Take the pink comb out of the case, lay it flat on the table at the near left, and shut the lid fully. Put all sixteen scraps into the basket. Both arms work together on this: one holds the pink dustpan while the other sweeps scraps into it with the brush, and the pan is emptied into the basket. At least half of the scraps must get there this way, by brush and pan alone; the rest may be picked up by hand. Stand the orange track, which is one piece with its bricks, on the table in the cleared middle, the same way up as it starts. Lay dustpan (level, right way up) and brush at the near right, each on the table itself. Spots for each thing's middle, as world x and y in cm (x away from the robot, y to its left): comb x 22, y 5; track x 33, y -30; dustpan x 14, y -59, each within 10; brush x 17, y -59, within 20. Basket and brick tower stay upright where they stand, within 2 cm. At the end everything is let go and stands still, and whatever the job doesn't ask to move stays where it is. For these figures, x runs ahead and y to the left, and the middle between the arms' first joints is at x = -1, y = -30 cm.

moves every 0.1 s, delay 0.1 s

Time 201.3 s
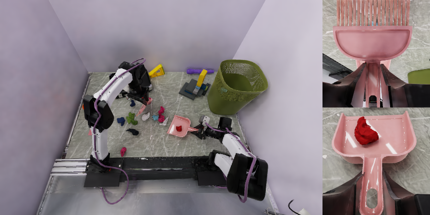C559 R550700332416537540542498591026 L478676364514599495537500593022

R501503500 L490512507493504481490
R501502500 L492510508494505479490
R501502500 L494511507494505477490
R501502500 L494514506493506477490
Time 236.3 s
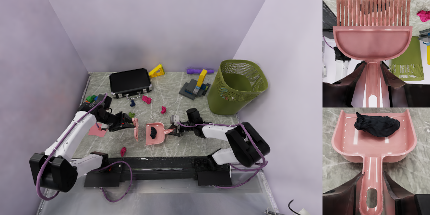C559 R512702329409540498496497600026 L465673326559580505493498600022

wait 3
R496488505503499503490 L497499497499499502490
R493477510507499506490 L493498494499498504490
R500473507505499511490 L485497488498496509490
R507469502503498516490 L477495482497494514490
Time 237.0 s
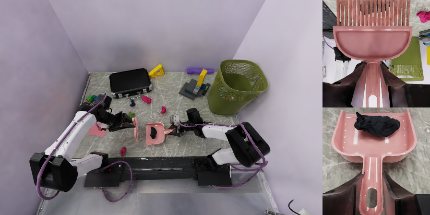C559 R512702329408540498496497600026 L465673325559581505493499600022

R501462498501497521490 L467496475496492520490
R493459489498494523490 L460500470494491524490
R472461484499491518490 L461507469492490524490
R460464485501490512490 L465512471491491522490
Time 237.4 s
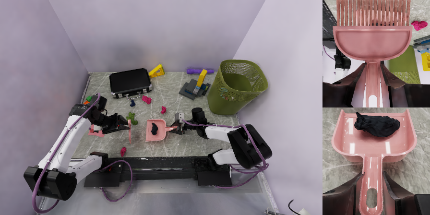C559 R514696331404529501500497600026 L457670321546588509488496599022

R451468486503490507490 L469514474491492519490
R460474495502494504490 L474511480492493515490
R463477497507495501490 L476511482493493514490
R464481491510493498490 L477511482494493514490
